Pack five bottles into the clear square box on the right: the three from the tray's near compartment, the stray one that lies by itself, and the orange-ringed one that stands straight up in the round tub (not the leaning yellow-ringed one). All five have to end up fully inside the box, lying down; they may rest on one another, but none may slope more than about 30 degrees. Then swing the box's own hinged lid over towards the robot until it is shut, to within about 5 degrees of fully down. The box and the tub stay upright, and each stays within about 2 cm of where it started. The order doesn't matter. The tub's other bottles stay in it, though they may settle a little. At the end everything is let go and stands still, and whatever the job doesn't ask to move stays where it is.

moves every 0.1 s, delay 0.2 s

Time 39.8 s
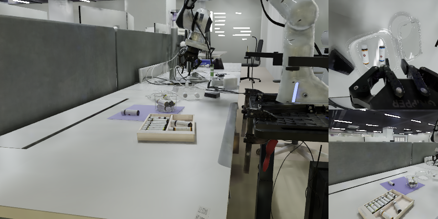C511 R529541712473596499404473500035e572422610

R499502502
R499501502
R499501502
R498500502
R498500502
R498499502
R493500494500499500500e499499498
R480503471498497498500e499494488
R462506435496493495500e499486474
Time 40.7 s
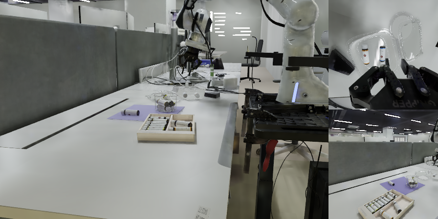C511 R529541712473596499404473500035e572422608

R443508390494487492500e501476458
R453504404495489494500e504476462
R451500374496486493500e512466452
R457497346498481492500e523458446
R473494376499485494500e525462458
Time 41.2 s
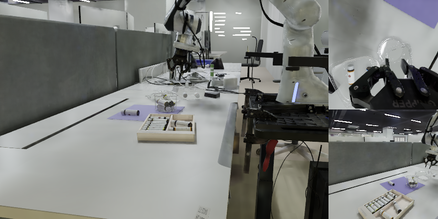C511 R511545683484598490402483488035e570419598

R475491346501479494500e534457451
R491490394501485497500e530466468
R497488362502479496500e540462463
R508485334504472497500e550459459
R511486366504477499500e545465469
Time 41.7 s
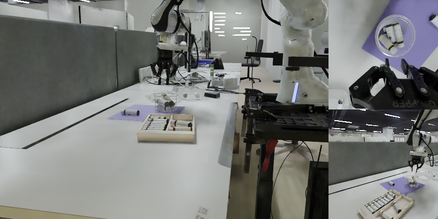C511 R498546634498599487407494465035e575411582

R522483347505473501500e553464468
R524485401504482502500e542473483
R536484390504477503500e549472485
R546482383505474505500e554472488
R539484409503479505500e545477493
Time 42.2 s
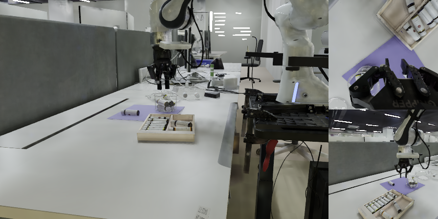C511 R500543584506600494422501437035e586402569

R545483408503479506500e547478495
R544484426502481506500e543481500
R538487445501485506500e536485504
R528489466500490505500e528488506
R517492486499495504500
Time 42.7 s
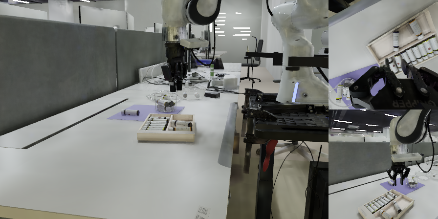C511 R513540550504600502442504418035e597397565

R510493498499498503500
R506494500498499503500
R505495500498499503500
R505495500498499503500
R506495500
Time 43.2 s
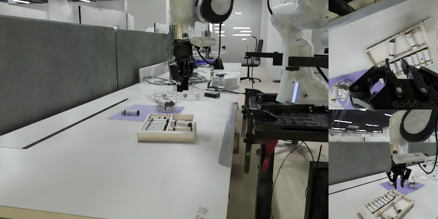C511 R516539546503600502445503416035e601395565

R505496500
R503497500
hold
hold
R499502499
